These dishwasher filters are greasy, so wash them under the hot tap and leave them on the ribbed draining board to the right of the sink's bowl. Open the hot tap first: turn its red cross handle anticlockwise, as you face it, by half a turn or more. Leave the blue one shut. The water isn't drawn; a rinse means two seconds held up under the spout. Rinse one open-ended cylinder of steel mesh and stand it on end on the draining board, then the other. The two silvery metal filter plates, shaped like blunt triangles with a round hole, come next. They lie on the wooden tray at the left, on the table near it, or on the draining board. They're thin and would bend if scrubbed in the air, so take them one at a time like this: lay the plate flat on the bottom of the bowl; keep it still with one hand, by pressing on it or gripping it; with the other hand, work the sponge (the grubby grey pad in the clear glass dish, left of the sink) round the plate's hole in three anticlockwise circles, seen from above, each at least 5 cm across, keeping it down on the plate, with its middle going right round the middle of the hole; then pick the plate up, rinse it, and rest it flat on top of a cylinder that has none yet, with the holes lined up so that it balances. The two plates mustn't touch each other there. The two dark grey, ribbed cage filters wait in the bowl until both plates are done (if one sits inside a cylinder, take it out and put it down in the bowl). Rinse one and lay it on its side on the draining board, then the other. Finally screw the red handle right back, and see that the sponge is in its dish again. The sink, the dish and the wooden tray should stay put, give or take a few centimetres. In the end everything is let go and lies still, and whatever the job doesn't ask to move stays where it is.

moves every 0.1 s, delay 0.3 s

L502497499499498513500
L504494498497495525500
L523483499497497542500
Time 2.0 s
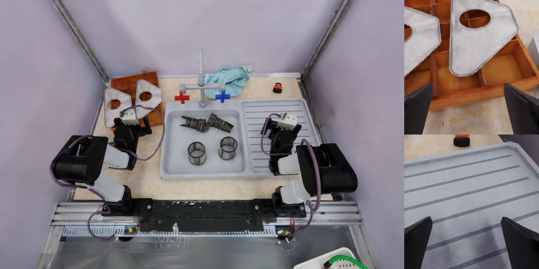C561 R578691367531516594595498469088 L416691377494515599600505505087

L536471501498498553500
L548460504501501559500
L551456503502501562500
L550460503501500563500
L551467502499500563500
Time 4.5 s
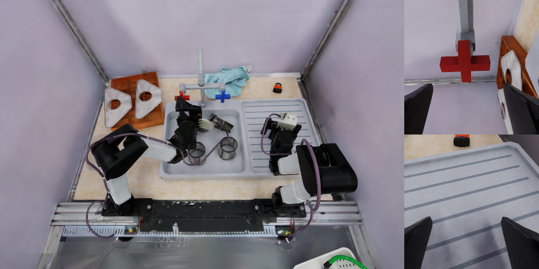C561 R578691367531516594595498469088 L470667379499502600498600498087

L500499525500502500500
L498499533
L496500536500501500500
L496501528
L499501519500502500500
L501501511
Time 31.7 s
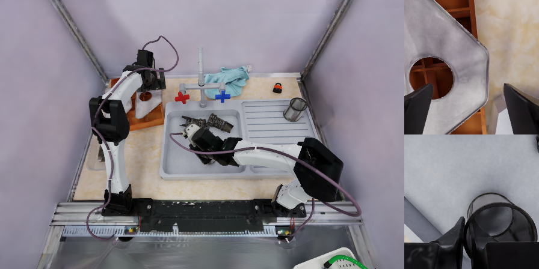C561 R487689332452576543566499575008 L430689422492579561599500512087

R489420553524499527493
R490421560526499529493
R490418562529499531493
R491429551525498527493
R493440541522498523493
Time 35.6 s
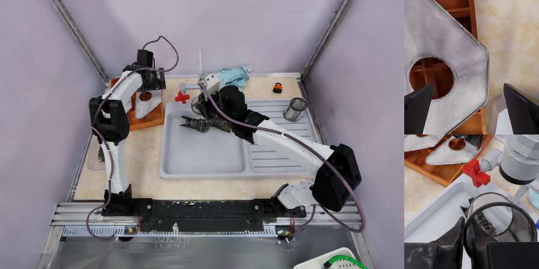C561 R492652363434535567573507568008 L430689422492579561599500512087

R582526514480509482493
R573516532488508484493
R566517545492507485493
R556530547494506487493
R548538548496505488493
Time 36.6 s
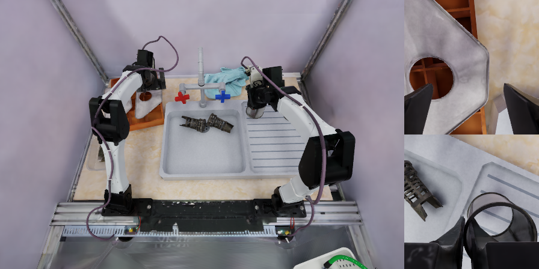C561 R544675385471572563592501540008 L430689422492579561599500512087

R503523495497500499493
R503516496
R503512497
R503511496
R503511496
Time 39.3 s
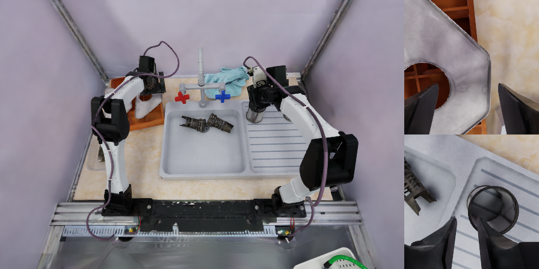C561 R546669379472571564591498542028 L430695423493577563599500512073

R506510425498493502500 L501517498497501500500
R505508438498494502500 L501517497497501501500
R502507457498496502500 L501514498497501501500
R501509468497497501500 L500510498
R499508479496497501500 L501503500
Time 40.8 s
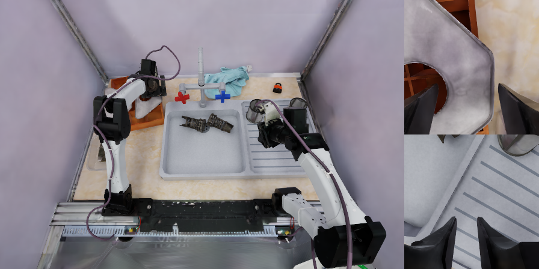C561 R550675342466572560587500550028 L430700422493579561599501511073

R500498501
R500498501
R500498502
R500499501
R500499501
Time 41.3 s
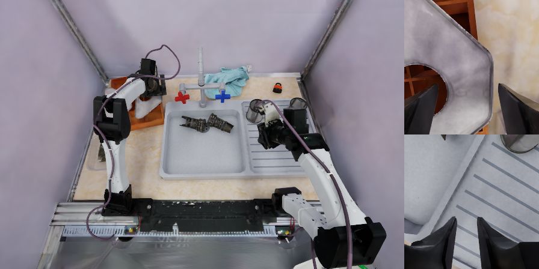C561 R550675341465572560587500550028 L430699422493579561599501511073

R500499501
R500499501
hold
R500499501
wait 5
L500499500500500500461
L500499500500500500460
L500499500500500500471
L500499500500500500478
L500499500500500500478
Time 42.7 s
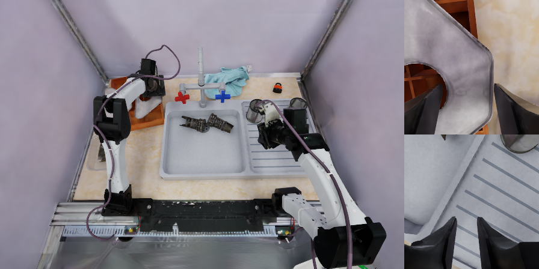C561 R550675341465572560587500550028 L430700422493579561599501510056

L500499500500500500478
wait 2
L499493495498500500490
L499486491496500500490
L501467493497502500490
L503449497499503500490
L512444492504516499490
L520446484507529498490
L530465453505546497490
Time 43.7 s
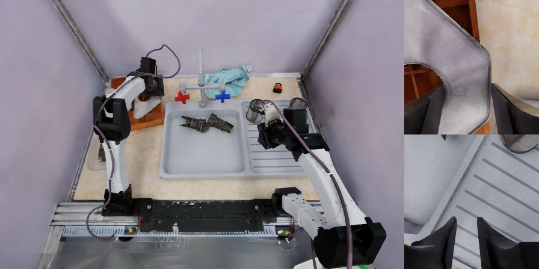C561 R550675341465572560587500550028 L430696420493582557600502510056

L537479433504558497490
L540491420504563496490
L542494419506565495490
L542495422508563494490
L543496420508562494490
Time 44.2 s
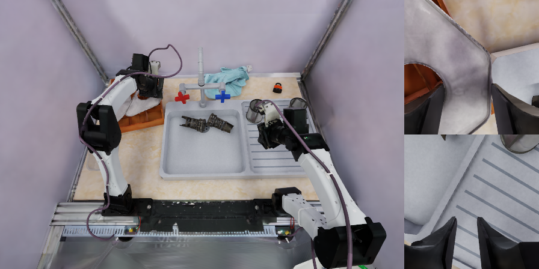C561 R550675341465572560587500550028 L437685399522583551594497465056

L543498417506561494490
L542500412504561494490
L543501411502560494490
L544502409500560495490
L548499412500559495490
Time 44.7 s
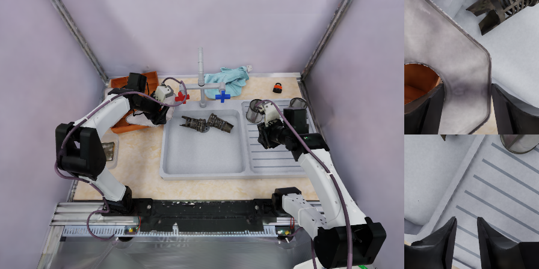C561 R550675341465572560587500550028 L449684368553580527548498412056

L551497414500559496490
L550502425500553496490
L548507435500547496490
L534521459499531495490
L523534477498518495490
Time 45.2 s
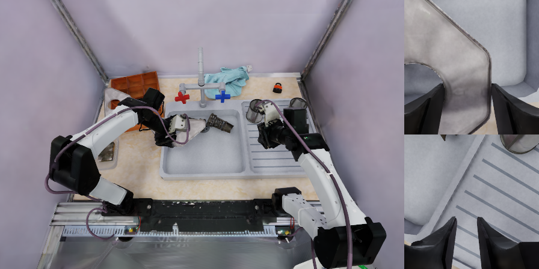C561 R550675341465572560587500550028 L467683338558581487477501403056

L511546490496508496490
L506550497496503497490
L506543499497501496490
L507537499497501496490
L506531499497500496490
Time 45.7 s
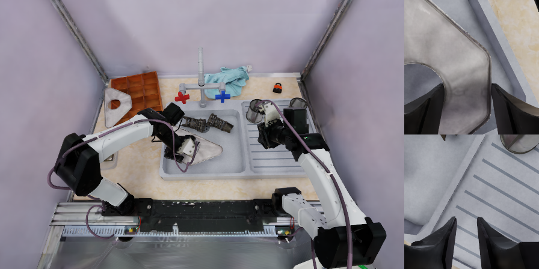C561 R550675341465572560587500550028 L473693326552581473452502412056

L505527498496500497490
L503522495495500497490
L502518494494500498490
L502514493494500498490
L502511493494500498490
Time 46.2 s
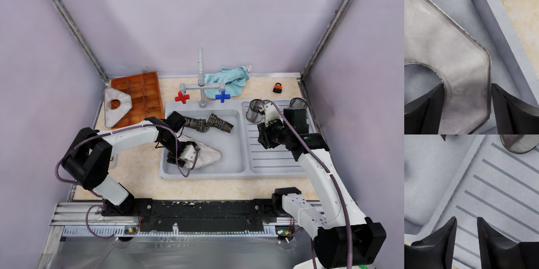C561 R550675341465572560587500550028 L474703327552581473452502412056

L501510493495500498490
L501509493495500498490
L501509493494500498490
L501507493495500498490
L502503495496500497490
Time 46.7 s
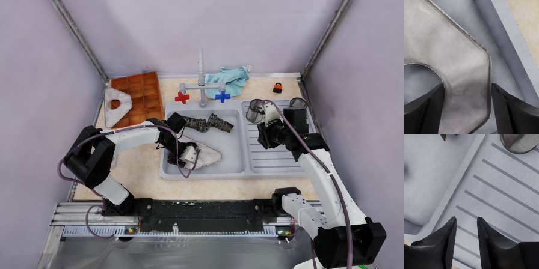C561 R550675341465572560587500550028 L474705327552581473452502412056

L502500497498501498490
L502498500
L501498501
L500499502
L500499502
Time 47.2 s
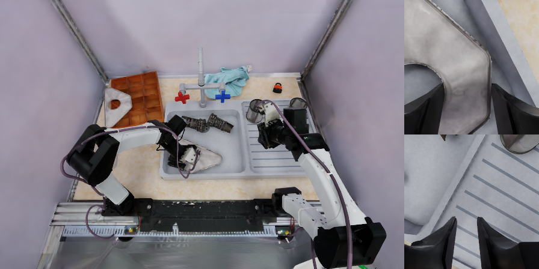C561 R550675341465572560587500550028 L474707324554578468451498413056

L500499502
L500499502
L500499502
L500498502
L500498501
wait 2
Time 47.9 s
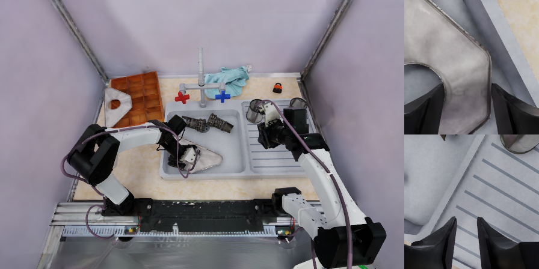C561 R550675341465572560587500550028 L474707325554578468451499413056

hold
hold
hold
hold
hold
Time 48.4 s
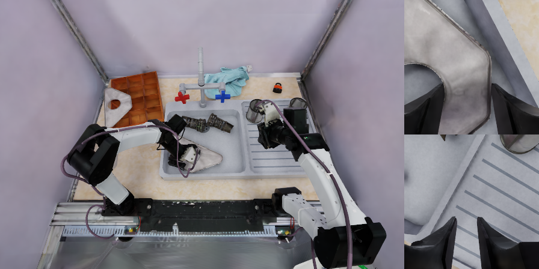C561 R550675341465572560587500550028 L474707325554578468451498413056

R491501504500508506480 L500500500500500500524
R482503508501517511480 L500500501500500500524
R464510507500524519486 L500500500500500500522
R450521503498528524500
R441531498495530528500 L495490496498498502500
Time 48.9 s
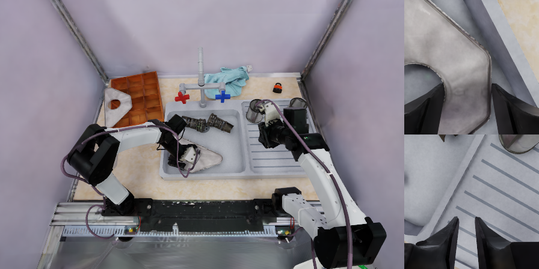C561 R549674343466570563589502546007 L474706325554578468451498413077

R438532499494532530500 L491479492496497503500
R436534499494532531500 L482464496496489503500
R434535498493532531500 L474453502498481502500
R443535496493528526500 L454459508498467502500
R452532495494524521500 L439471510498457503500
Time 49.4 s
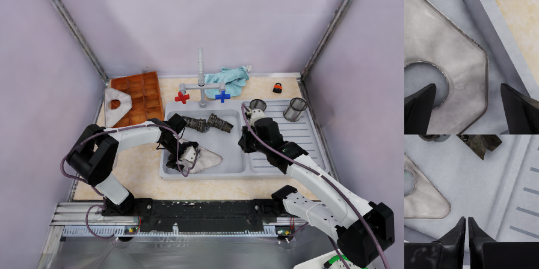C561 R524683339462564567592529525006 L474703325554578468452497412079

R470526497496518513500 L423488509496449504500
R483523496497512507500 L414502504493445506500
R496517497498508503500 L412507505493443506500
R504513498499506500500 L412508508493442505500
R507511498500504499500 L411507509494441504500
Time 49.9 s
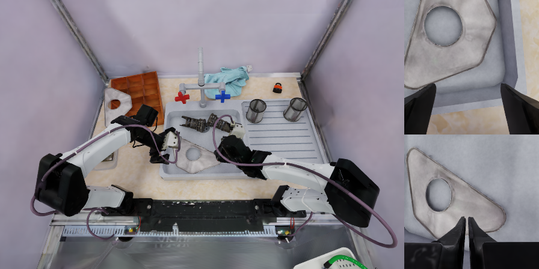C561 R504695335462562568587549504006 L452689331564577501501500400079

R509513497500503497500 L411507510494441504500
R509513496499503497500 L410507509494440504500
R509515495499502496500 L409506511496440504500
R509514496498502496500 L408505513497440504500
R506509498499501497500 L407504515498440504500
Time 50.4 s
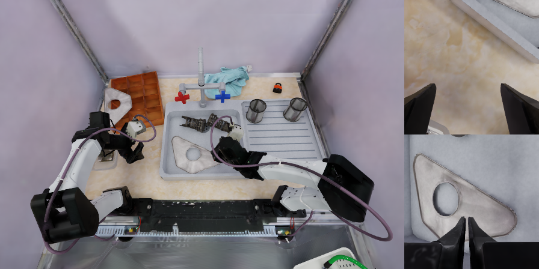C561 R502694336462561570586552501006 L418688337545579541570497429079

R503504499 L418503514498448504500
R501501500 L426499515500455505500
R501501500 L445496513501468505500
L459497510501477505500
L473498507501486504500
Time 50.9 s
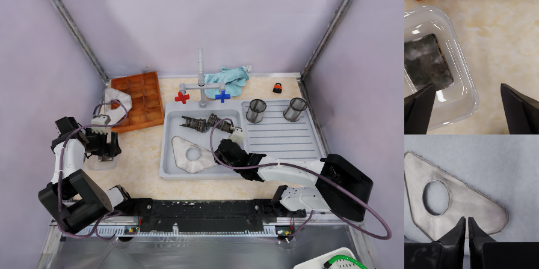C561 R504698335466562570587549499006 L388691340511583554599495489079

L481498506501491505500
L485497505502494505500
L487497506502495505500
L487497505502495505500
L487497505502495505500
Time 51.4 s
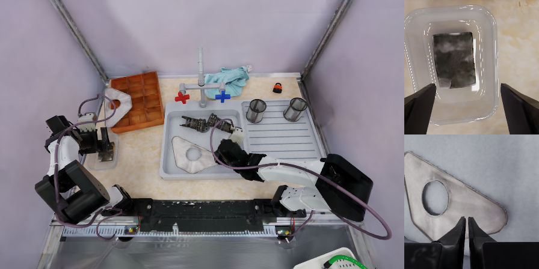C561 R504698335466562570587549499006 L381691342502584555600495504079

L489498504501496504500
L492499503501497503500
L496499502
L498500501
hold
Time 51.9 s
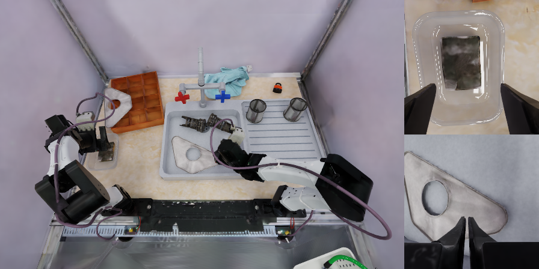C561 R504698335466563570587549499006 L379690343497583556600499507079

hold
L502501499
L502501499
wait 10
R496505501501500502500 L496508506502502501500
R493510502502500504500 L491516512504503503500
R494517502502500503500 L490531512503503503500
R494520501502500503500 L492543510503503502500
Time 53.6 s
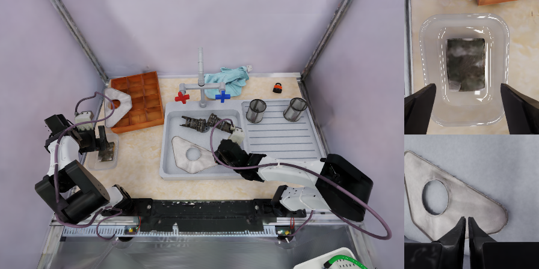C561 R504698335465562570587549500006 L378690343495582556600500509079

R494514501502500503500 L496540506502502501500
R494509501502500503500 L497531504503502501500
R495503501502500502500 L498518505503502502500
R496502501 L499512504503502501500
R507514494497500496500 L499507503503502501500
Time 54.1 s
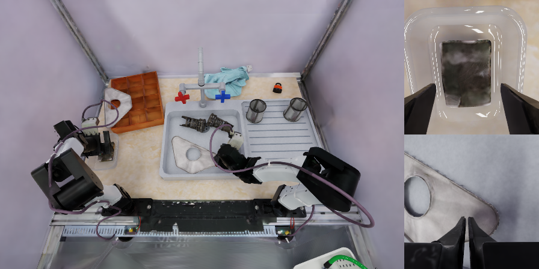C561 R505708334466564569588547499006 L377705344497584554600498508079

R516525487494499490500 L500505502
R517525486493499489500 L501503502
R517524486493499489500 L501502502
R517524486493499490500 L501502501
R517524486493499490500 L502502501
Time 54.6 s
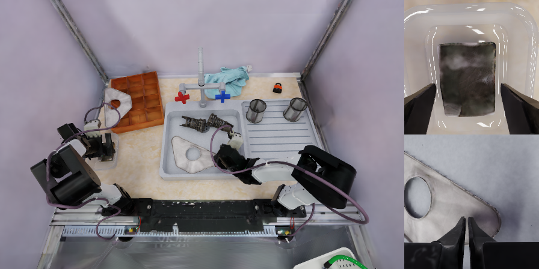C561 R504708335465562570587549500006 L376707344496583555600499508079

R517524486493499490500
R517524486493499489500
R517524486493499489500
R517524486493499489500
R517524486493499489500
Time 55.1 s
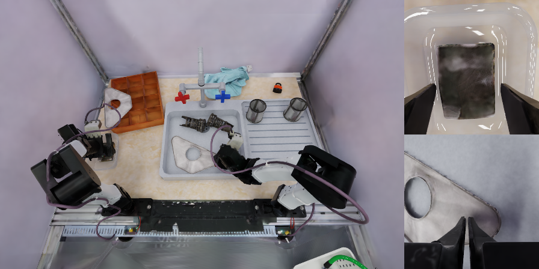C561 R504708335465562570587550500006 L377707345497582556600499506079

R517524486493499489500
R520527485492499488500 L500500499499499500466
R522530483492499486500 L500500499499500500466
R525533482491499485500 L500500499499499500475
R528536480490499484500 L500500499499499500490
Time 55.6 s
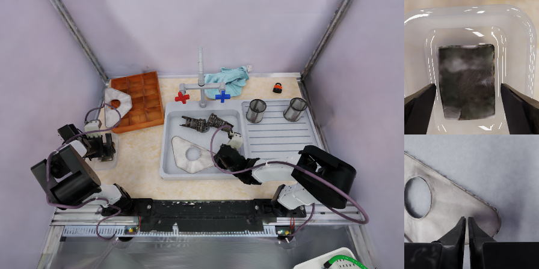C561 R504708335465562570587550500006 L377707345497582557600499506071

R531539478489499482500 L506491493497500497490
R534541477488499481500 L511482487494500495490
R536544475488499479500 L518459489495504495490
R538546474487499478500 L524438493498507497490
R541548472486499477500 L534432502504514501490
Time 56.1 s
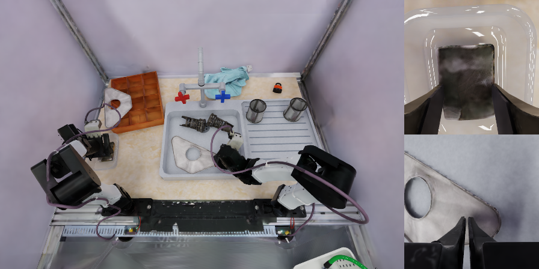C561 R504708335465562570587550500006 L377707344498583555600498506057

R544549471486498476500 L548439506506520502490
R547551469485498475500 L568460505504526501490
R550553467484498473500 L578474505502528501490
R552556465483498471500 L583483507502530502490
R555558463482498470500 L583487508502529504490
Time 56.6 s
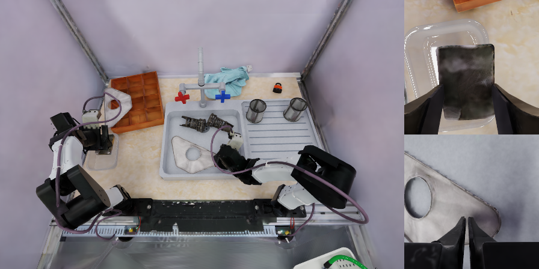C561 R504708335464561571586550500006 L389686345505581559599501490057

R558560462481498468500 L581493508501527504490
R561563460481498467500 L579498508500526504490
R561563459481498467500 L579500508500526504490
R561562459481498467500 L580500512501527503490
R561562461481498467500 L582500513503529501490
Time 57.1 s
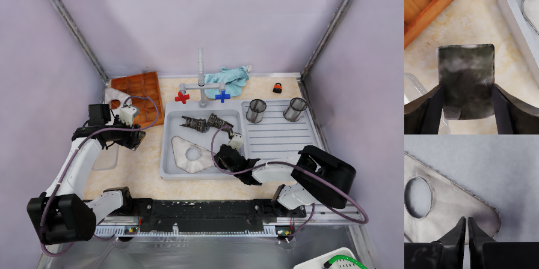C561 R504708335464561571586550500006 L425683347531580551583503444057

R561562460480498467500 L584501514505531498490
R561562460480498467500 L578512512505529497490
R561562460480498467500 L575520510504528495490
R561562460480498467500 L557526509504521495490
R560562459480498467500 L541526509504515495490
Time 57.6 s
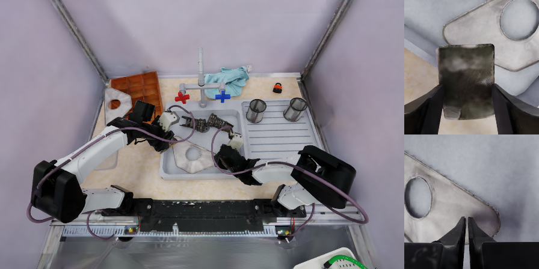C561 R504708335464561571586550500005 L457690345546584529552501415056

R560562459480497467500 L525519510505508495490
R560562459480497467500 L515517506504505496490
R561562460480498467500 L508514501502503498490
R560562459480497467500 L506510499501503499490
R560562459480497467500 L506504500501502498490
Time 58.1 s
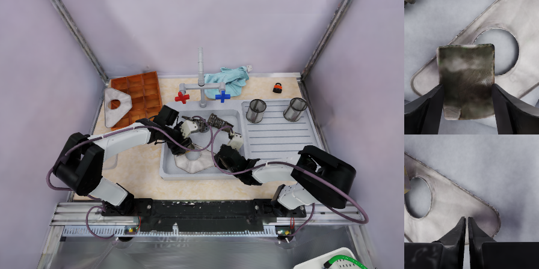C561 R504708335464561571586550500005 L469702345551584519537499407056

R560562459480497467500 L506502500
R560562459480497467500 L505502499
R560562459480497467500 L505502499
R560562459480498467500 L505502499
R560562459480498467500 L505502498
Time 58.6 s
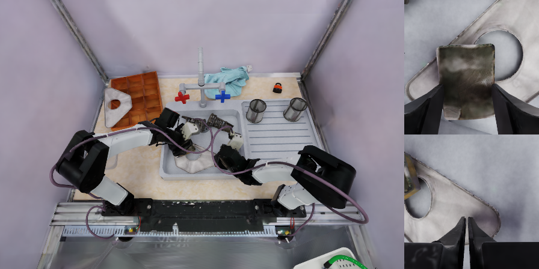C561 R504708335464561571586550500005 L470704345552583519536499407056

R560562459480498467500 L504501498
R561562460480498467500 L503501498
R561562460480498467500 L502501498
R561562460480498467500 L501502498
R560562459480497467500 L501501498
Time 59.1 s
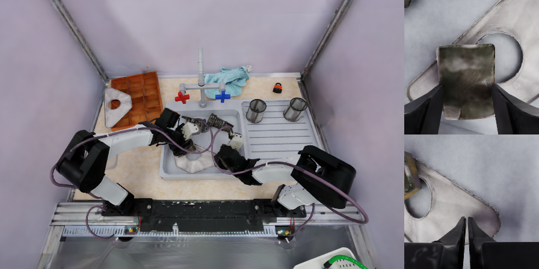C561 R504708335464561571586550500005 L471704346553583520535499406056

R560562459480497467500 L501501498
R560562459480497467500 L500501498
R560562459480498467500 L500501498
R560562459480497467500 L500501498
R560562459480497467500 L500501498
R561562460480498467500 L500500498
R560562459480498467500 L500500498
R560562459480497467500 L500500498
R560562459480497467500 L500500498
R561562460480498467500 L499500498
R560562459480497467500 L499500498
R560562459480497467500
R560562459480498467500
R560562459480497467500
R560562459480497467500 L493501488
R561562460480498467500 L488503477
R560562459480498467500 L491503465
R560562459480497467500 L495503456
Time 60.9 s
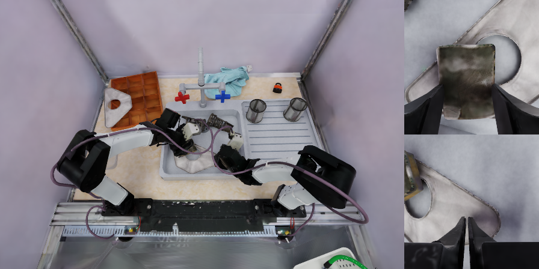C561 R504708335464561571586550500005 L471705345554582519534499406056

R560562459480497467500 L506504456497499503490
R561562460480498467500 L513505463497496504490
R560562459480498467500 L521504478498494504490
R560562459480497467500 L527504489498492504490
R560562459480498467500 L530504503497492503490
